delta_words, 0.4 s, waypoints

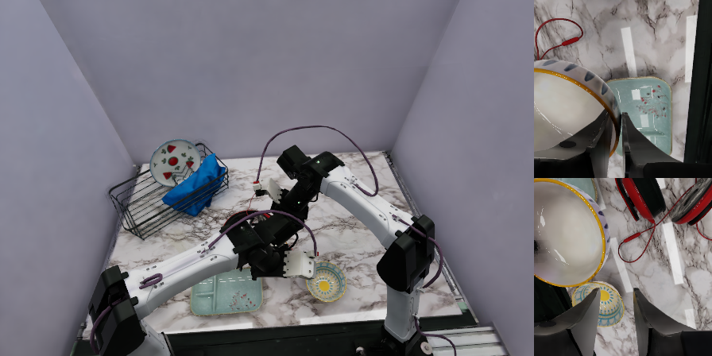R 50 681 419, -47 88 -6, 20 17 97, 34. L -7 724 304, 34 93 11, -10 15 -98, 8. Camera 881, -1 75 66, 100 2 0

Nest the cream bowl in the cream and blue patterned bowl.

R left 6 away 2 tipaway 3 ccw 7 open 1 L right 42 down 24 away 8 tipaway 3 cw 7 close 8
